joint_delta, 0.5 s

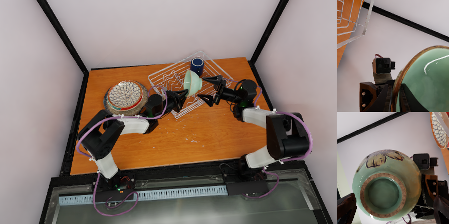R joints 2 85 35 56 -64 117, 336 -133 253, 38 92 5, -33 19 -92, 82. L joints -44 100 45 55 12 -109, 338 -60 223, 57 -82 1, 26 19 94, 7. Camera -161 36 883, 52 -1 -86, -6 -100 -3

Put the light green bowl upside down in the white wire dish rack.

R533510536489534491501 L500500500500500500493
